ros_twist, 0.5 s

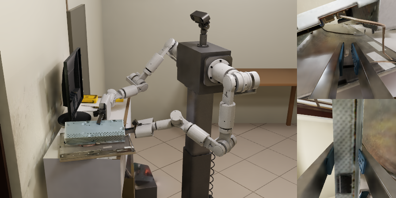R 616 37 79, 43 87 -25, -4 -26 -96, 30. L 502 61 31, 90 -37 -21, -38 -92 0, 12. Base. Camera 906 1735 849, -30 -89 -34, -95 32 0

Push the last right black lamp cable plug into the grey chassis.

right_twist: {linear: {x: 0.000, y: 0.000, z: 0.000}, angular: {x: 0.00, y: 0.00, z: 0.00}}
right_gripper: {position: 0.000}
left_twist: {linear: {x: 0.003, y: -0.001, z: -0.011}, angular: {x: 0.00, y: 0.01, z: -0.01}}
left_gripper: {position: 0.013}
cmd_vel: {linear: {x: 0.000, y: 0.000}, angular: {z: 0.000}}
